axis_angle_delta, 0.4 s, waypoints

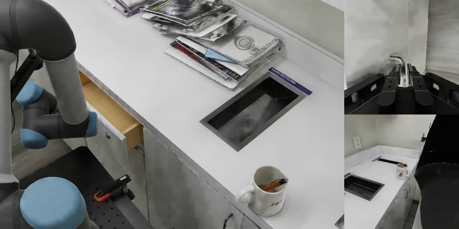R 278 472 -125, 48 -1 -88, -88 -6 -48, 13. Camera -92 -488 1020, 42 52 -74, 77 -63 0

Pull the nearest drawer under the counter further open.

position: -0.7 -1.4 5.0; rotation: 0.08 0.99 0.11 3.9; gripper: 0.0
